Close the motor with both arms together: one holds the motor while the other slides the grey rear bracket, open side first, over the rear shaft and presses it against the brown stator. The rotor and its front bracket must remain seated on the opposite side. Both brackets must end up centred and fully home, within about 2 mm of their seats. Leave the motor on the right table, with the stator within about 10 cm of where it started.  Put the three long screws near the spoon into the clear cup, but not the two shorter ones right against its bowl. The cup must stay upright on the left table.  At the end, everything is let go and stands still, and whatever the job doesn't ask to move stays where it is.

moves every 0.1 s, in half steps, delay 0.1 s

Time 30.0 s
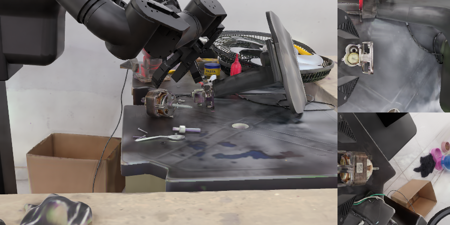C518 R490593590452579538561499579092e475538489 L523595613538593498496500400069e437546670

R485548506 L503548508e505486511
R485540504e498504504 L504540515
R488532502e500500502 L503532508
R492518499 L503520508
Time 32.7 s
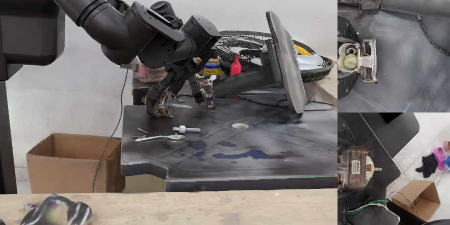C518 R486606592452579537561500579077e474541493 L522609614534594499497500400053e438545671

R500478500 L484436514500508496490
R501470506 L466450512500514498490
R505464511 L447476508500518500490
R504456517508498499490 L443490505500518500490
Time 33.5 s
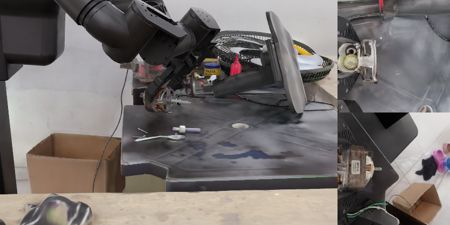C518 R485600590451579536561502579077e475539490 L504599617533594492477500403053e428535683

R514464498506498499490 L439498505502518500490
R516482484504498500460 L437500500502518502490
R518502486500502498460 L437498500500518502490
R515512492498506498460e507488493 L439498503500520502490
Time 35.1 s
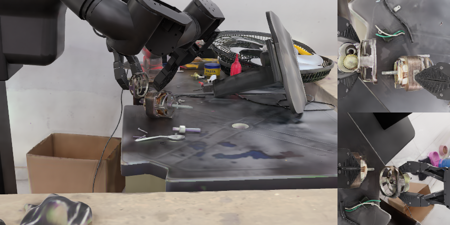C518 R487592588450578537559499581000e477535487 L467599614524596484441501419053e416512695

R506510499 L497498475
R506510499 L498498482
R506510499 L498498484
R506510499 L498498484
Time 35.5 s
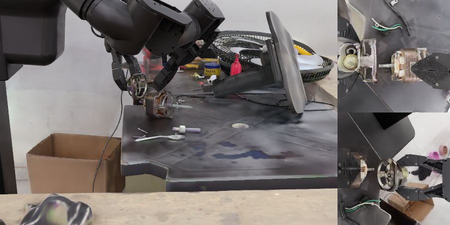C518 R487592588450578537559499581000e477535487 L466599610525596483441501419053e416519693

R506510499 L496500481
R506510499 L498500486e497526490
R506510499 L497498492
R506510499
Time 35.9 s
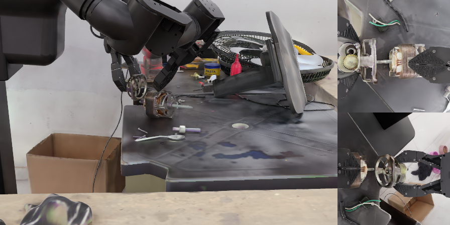C518 R487592588450578537559499581000e477535487 L466599608525595483441501419053e417523691

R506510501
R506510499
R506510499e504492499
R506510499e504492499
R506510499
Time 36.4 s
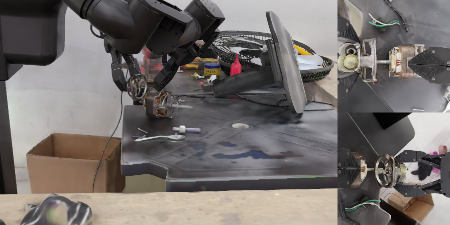C518 R487592588450578537559499581000e478534487 L466599608524595483441501419053e416524691

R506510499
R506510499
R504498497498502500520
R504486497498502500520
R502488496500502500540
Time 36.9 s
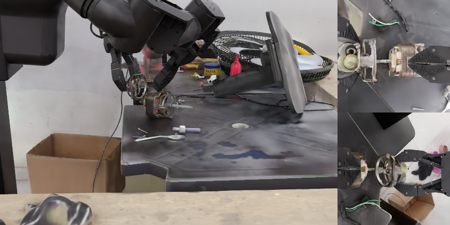C518 R487592587450579536560501580012e478533486 L466599608524595483441501419053e416524691

R503490504502500498540
R503490508504500499540
R503490508504500499540
R501490508504500499540
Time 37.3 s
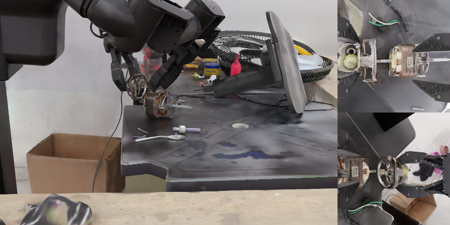C518 R487592587450579536560501580062e478533486 L466599607524595483441501419053e416524691

R503490508504500499533
R501494506502500500520
R501496504500500500509
R501498504
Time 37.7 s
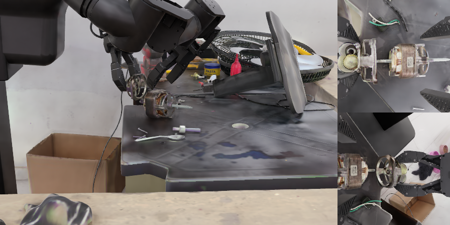C518 R487591587450579537560500580095e478533486 L466599607524595483441501419053e416524691

hold
hold
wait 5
R502522502500498500500 L502508498
R503544504500496498500 L507516495
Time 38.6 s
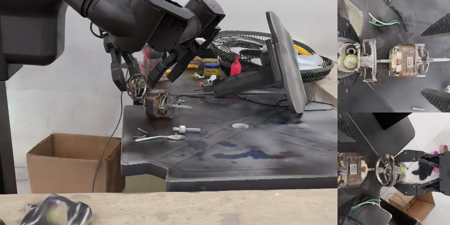C518 R488592588451579537559499581095e478533487 L466599607524595483441501419053e416524691

R498536502 L506514497
R494530503 L506512499
R493532507 L508514499
R491536505 L508516497
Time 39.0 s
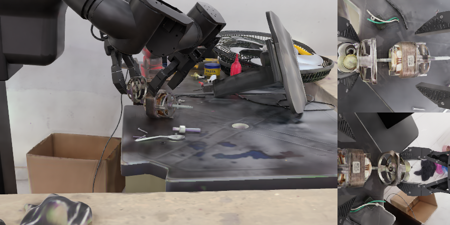C518 R488599589451579536558499581095e478535489 L467602606524596483440500420054e416527690

R494522503 L508510499
R494516503 L508508501
R494516503 L508508501
R492518503 L506508501
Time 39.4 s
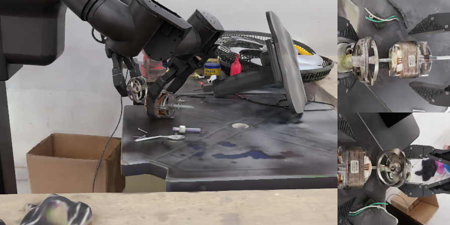C518 R487603589451579536558499581095e477536490 L467603606524595482441500420054e416529689

R494516503 L506508501
R494516503 L506508501
R494516503 L506508501
R494516503 L506506501
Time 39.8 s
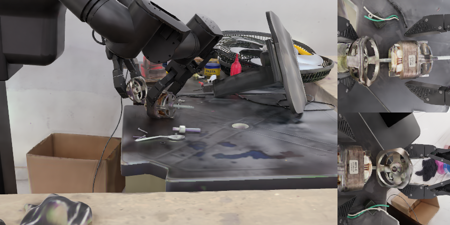C518 R486606590451579536558499581095e476537491 L468604606524596483440500420054e417530688

R496510503500498500460 L506504501
R496504501500498500460 L506504501
R498500500500500500460 L506502503
R498500500500500500460 L506502503
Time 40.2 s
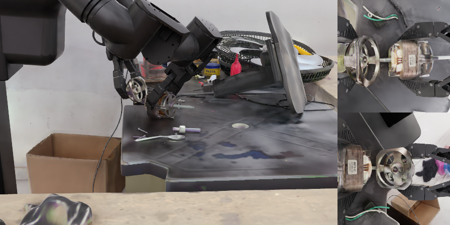C518 R485607590450579536558499582077e476538492 L468605605524596482440500420053e417530688

R498500500500500500460 L506502503
R498500500502500500460 L506502503
L504500502
hold
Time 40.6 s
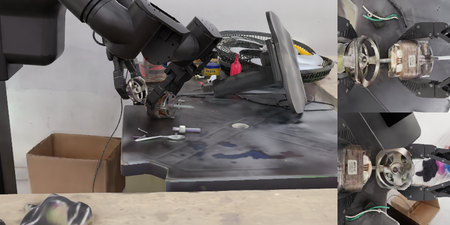C518 R485607590451579536558499581077e476538491 L468605606524596483441500419053e417530688

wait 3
R500494500
R500488500
R500482500
R500476502
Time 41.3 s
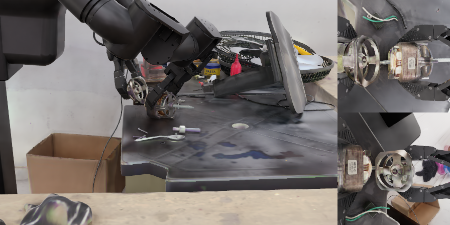C518 R485607590450579536558500581077e476538491 L468605606524595483441501419053e417530688

R506472503
R510468503
R516470504
R520472504504502500490
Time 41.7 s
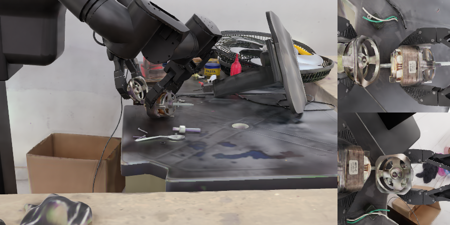C518 R485605588450579535558501581077e476537490 L469605606525595483441501419053e417530688

R520476502
R522480501
R520484500
R518484500504502499490
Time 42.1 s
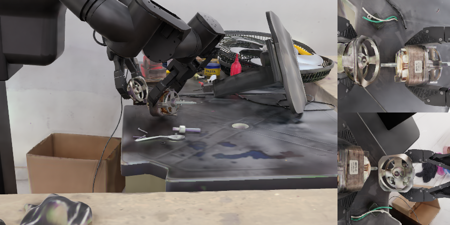C518 R487604587450579535559501581077e476536489 L469605606525595483441501419053e417530688

R520484500
R518482502
R513482506
R509482509
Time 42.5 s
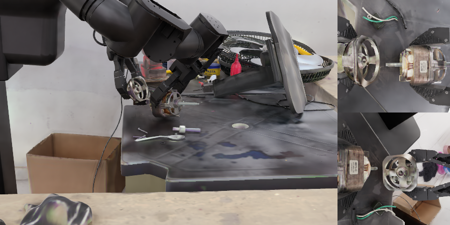C518 R489604585450579536559501580077e477536488 L468605606524595483441501419053e417530688

R509484509
R509484509
R509484509
R505486507
R501492504
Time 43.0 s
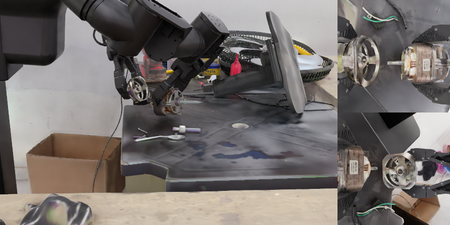C518 R490603586451579537560500580077e477536488 L468605606524595483441501419053e417530688

R500496504
hold
hold
hold
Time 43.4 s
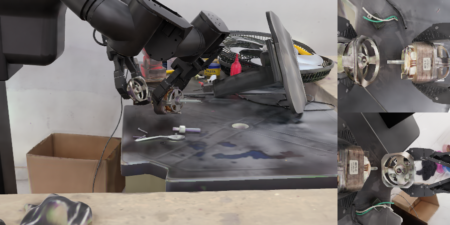C518 R490602586451579537560500580077e477536489 L468605606524595483441501419053e419532686

hold
L500504500507500511490
L500508500515502524490
L517508496517502524490
L520510498517502524490
L512512498517502524490e594492471
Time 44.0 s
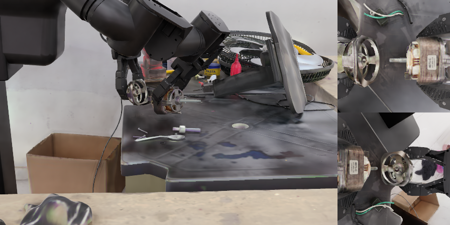C518 R490602586451579537560500580077e477536489 L467606606505600494440498420053e431537680

L510514499519502525490e594480473
L512514503514502516490
L510516501507500507490
L504514502504500502490
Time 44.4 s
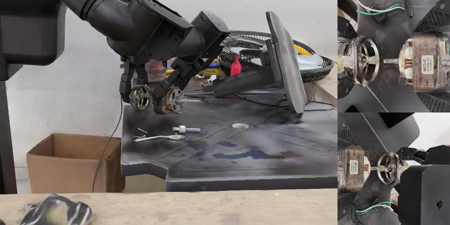C518 R490602586451579537560500580077e477536489 L468609606493600503439498420053e443536676

L502506498502500502520e518486500
L504502499502500500520e518484502
L508500503502500498517
L504500502500500498508
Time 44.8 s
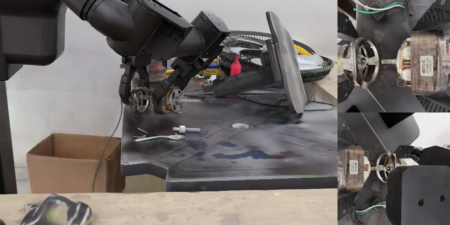C518 R490602586451579537560500580077e477536489 L468610605492600504439498421070e446535676

hold
hold
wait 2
L502500500493498489500
L502500498485498478500
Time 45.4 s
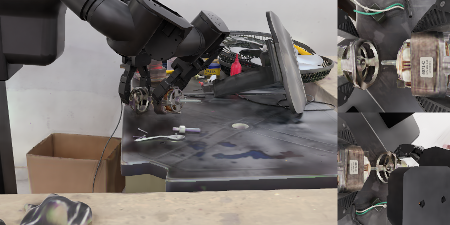C518 R490602586451579537560500580077e477536489 L469610605496600502440499420071e442534678

L496496500481498473500
L496494498481498473500e432466548
L494494497481498473500e432454548
L494496497481498473500
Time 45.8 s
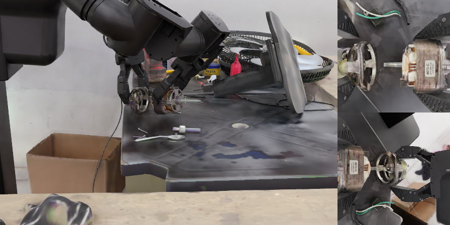C518 R490602586451579537560500580077e477536489 L471610606517598489441501419071e430528686

L490496497481498475500
L488496497481498475500
L486498496490500487500
L480504498
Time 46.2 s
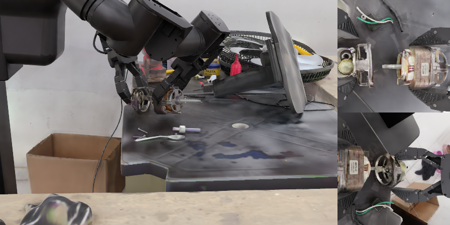C518 R490602586451579537560500580077e477536489 L470609605533592478442501418071e420519693

L494502497
hold
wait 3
L499502496498492500500
L499504494500486500500
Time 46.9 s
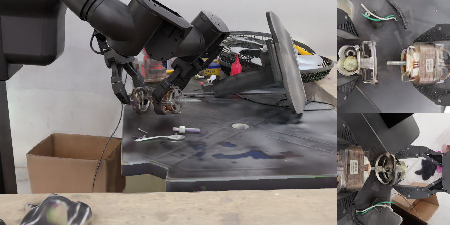C518 R490602586451579537560500580077e477536489 L470609605534592478444501417071e419518693

L495504493500492502460
L499502496498498502460
L502500500500498500460
L501500504502498500460
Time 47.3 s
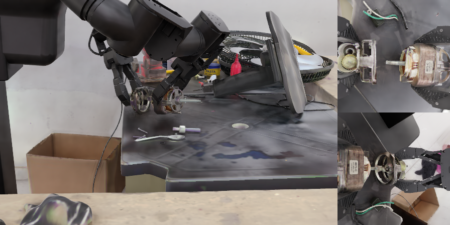C518 R490602586451579537560500580077e477536489 L469610604534592479447500415053e418520692

L500500502500500500460
L500500500500500500460
R500496500 L502496502500502498490
R500492500 L502490500500504498490
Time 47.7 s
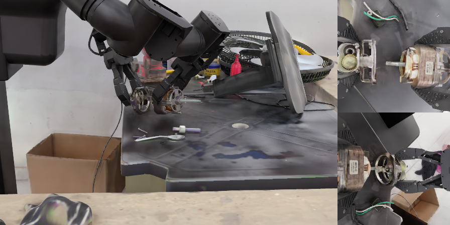C518 R490602587451579537559500580077e477535489 L469610604534592479447500415053e418519693

R500490498 L502486500498506498490
R502492496 L504484499499508496490
R502492496 L506484501499506496490
R500492498 L504484499499506496490
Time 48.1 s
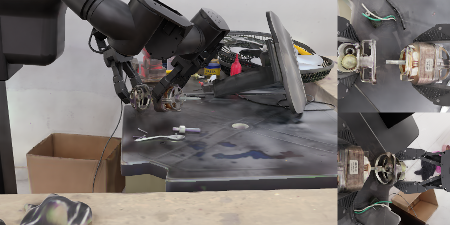C518 R490600587450579537559499580077e477535488 L469607604534591477443500418053e418517693

R500494498 L504490500
L502494498
R502500496 L502496498
hold
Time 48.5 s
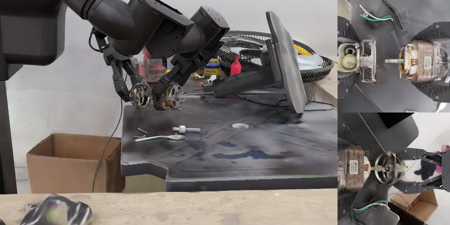C518 R490599587450579537559499581077e477535488 L470606604535591476442501419053e418516694

hold
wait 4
L511502493498502500490
L520504486496502498490
L526502483495502495490
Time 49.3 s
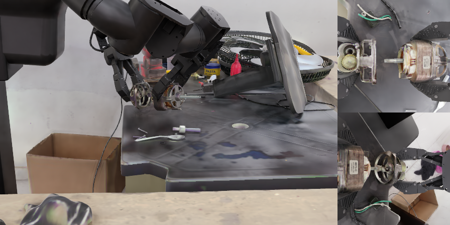C518 R490599586451579537560500580077e477535488 L472606603535590475441500419053e419517693

L524500483
L526498483
L529496481
L529496481
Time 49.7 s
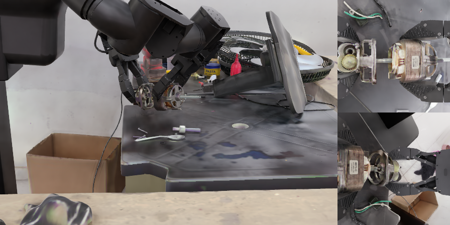C518 R490599586451579537560500580077e477535488 L476606599536589473440500420053e421522691

L529494481
L529494481
L530494482
L529496481
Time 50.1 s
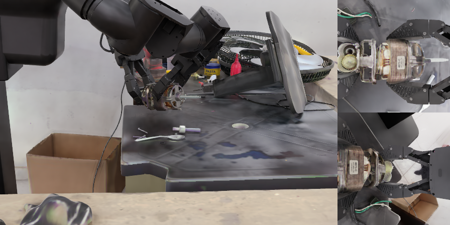C518 R490599586451579537560500580077e477535488 L481605596536589473440500420053e425527688

L529496481
L518498488
L511498493
R496510503505500507490 L504506497505500507490
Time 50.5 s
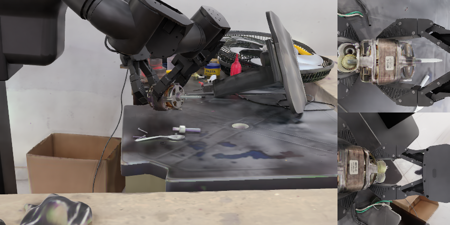C518 R491599586451579537560500580077e477535488 L484604594536589473440500420053e429531685

R496518503510500513490 L504514499508500513490
R498516502507502511490 L506512497507500509490
R498512504505502509490 L506510497505500507490
R496512503507500509490 L504510499505500507490
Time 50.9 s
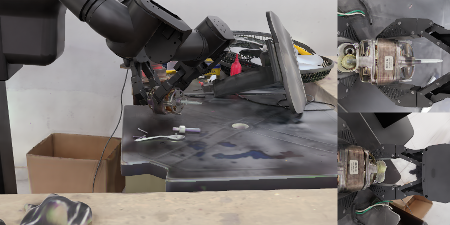C518 R491602586446574541560500580077e476537490 L484607594529593478440500420053e432534682

R494514503509500511490 L504510499503500506490
R494508503505500509490 L504506497
R496510503 L504508499
R496512503 L502510498
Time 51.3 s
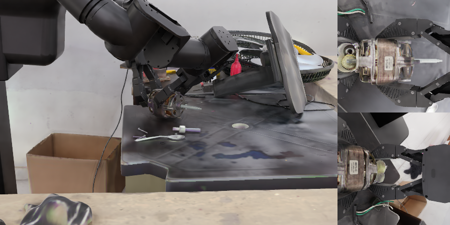C518 R491604586443570543561500580077e476538491 L484608594526594480440499420053e435535681

R494510503 L502508498
R494506501 L502504496
R494504501 L502502496e501510492
R494504501 L502502496
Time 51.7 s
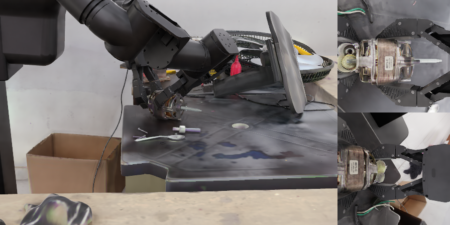C518 R491605586443569544561500579077e475539492 L484609594526594480440499420053e434536680

R494502503
R494502503 L502500496
R496502501
R496502501
R496502501
R496502501500498500519
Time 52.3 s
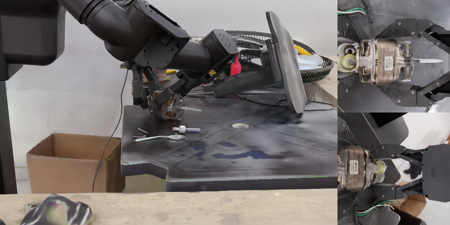C518 R491605586443569544561500580077e475539492 L484609594526594480440500420053e434536680

R496502501500498500519 L502500496
R496502501500500500517 L502500496
R503514488496502500509 L502500496
R501512488
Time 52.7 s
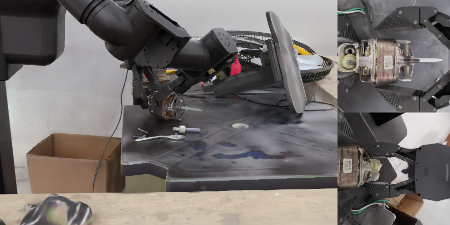C518 R490604588442569544560499580095e476539493 L484609594526594480440500420053e434537680

R501508492
R499506496
R500504496
hold
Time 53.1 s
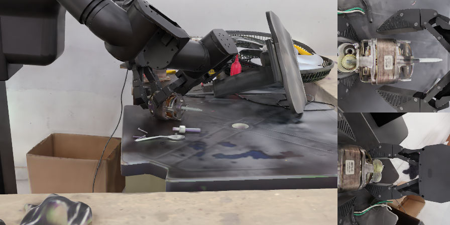C518 R490605587442569544560499580096e475539493 L484609594526594480440499420053e434537680

hold
hold
hold
L500500500502500500520
L500500500502500500520
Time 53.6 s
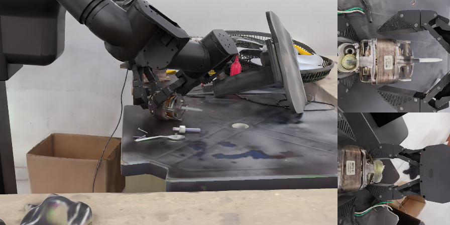C518 R490605587442569544560500580096e475539493 L485609593526594480440500420054e434537680

L500500502500500500517
L495502505502500502508
L497502506
hold
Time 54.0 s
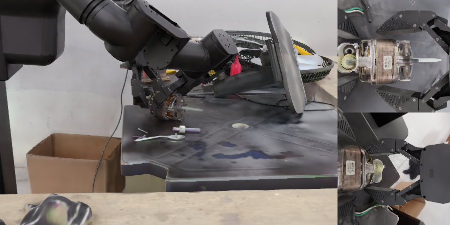C518 R490605587442569544560499580096e475539492 L485609594526595480441500420071e434537680

hold
hold
R513458490 L498466502
R529414477 L498434502
R540394467502506498500 L506416503
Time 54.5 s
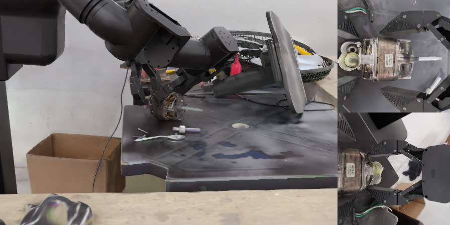C518 R492598584442569543560501580096e476536488 L483603593524595480441499420071e436535680

R538400456502512498500 L505416505
R522436448500518498500 L502422496499502494500
R510462449500522498500 L501428488497502492500
R500478448500522500500 L493454473495504491493
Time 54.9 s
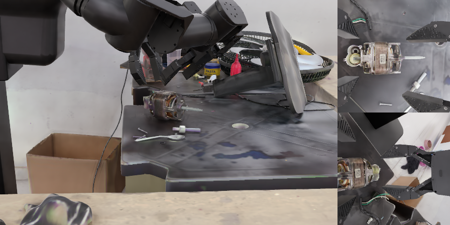C518 R497584574448569550569500572096e475530475 L483588592526594479440499420071e439531682

R500480448500522500500 L494480467493506489493
R500480448500522500500 L487492460491506491490
R500480448500522500500 L483494458493506493493
R500480448500524500500 L483494458493506493491
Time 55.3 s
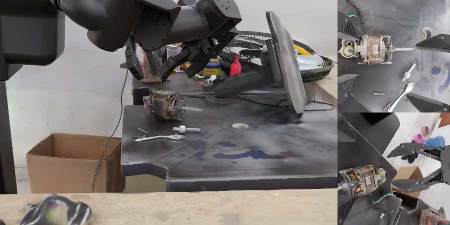C518 R498580564457569557580500560096e468526461 L482585585532591474437500423062e439533680

R500480448500524500500 L483496458495506493493
R501480446500522500500 L483496460497506496491
R501480446500522500500 L483496458496506498494
R501480446500522498500 L485496460498506500492
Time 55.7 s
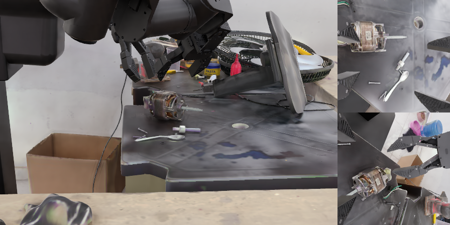C518 R498576553467569564589500546096e459520449 L479584577534589470434500425053e442537676

R501482446498522500500 L487496460500506500494e535506474
R501482446498524500500 L487498460504506502492e548498470
R500480448500524500500 L487498462505506505495
R499482445500522500500 L489498460505506507493
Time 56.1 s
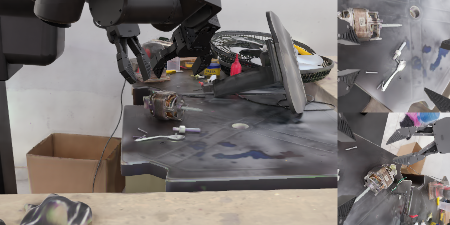C518 R499572542479570569595500530096e449511439 L475583569532590470430500428045e449539670

R501482446498522500500 L491502463507506507495
R501482446498522500500 L493508463507506505493e557482463
R501482446498522500500 L494514463505506505495e554474468
R501482446498524500500 L502522470505504505494
